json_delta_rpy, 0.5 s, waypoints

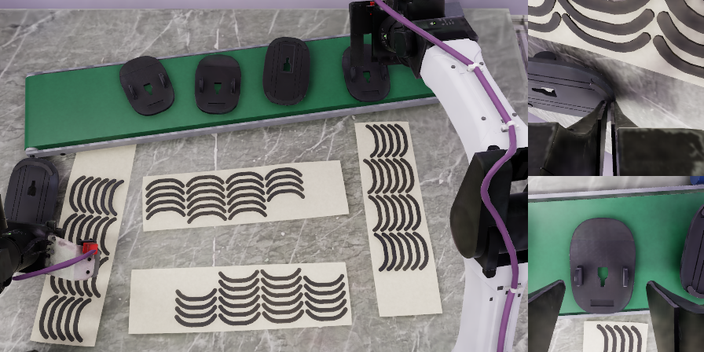R 570 -209 108, 66 8 -74, 13 -99 1, 79. L 246 370 25, 47 -5 -88, -88 8 -48, 4. Camera 2 -5 863, 39 -1 -92, 3 -100 2

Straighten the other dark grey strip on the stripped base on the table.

{"right": {"position": {"x": -0.1, "y": -0.2, "z": -0.1}}, "left": {"position": {"x": 1.1, "y": 2.3, "z": 0.1}, "rotation": {"roll": 0.9, "pitch": -0.3, "yaw": 0.5}, "grip": 0.00}}
